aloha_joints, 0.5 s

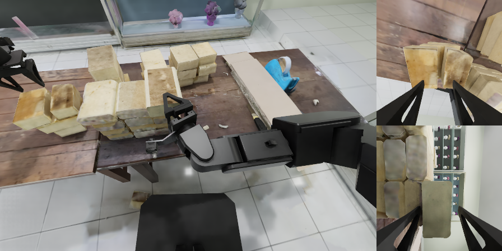R joints -46 22 97 -114 47 -2 66, 465 66 227, 87 50 -1, 0 1 100, 77. L joints 93 -63 -113 72 108 29 -68, 567 512 206, 0 0 -100, 39 -92 0, 57. Torso joints 59. Base. Camera 215 25 545, 51 -3 -86, -2 -100 2
[1.615, -1.107, -1.964, 1.263, 1.893, 0.498, -1.195, 0.57, -0.796, 0.379, 1.689, -1.998, 0.821, -0.033, 1.159, 0.77, 0.059, 0.000, 0.000, 0.000]

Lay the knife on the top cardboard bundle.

[1.615, -1.107, -1.964, 1.263, 1.893, 0.498, -1.195, 0.58, -0.754, 0.419, 1.720, -2.061, 0.885, -0.027, 1.211, 0.78, 0.059, 0.000, 0.000, 0.000]
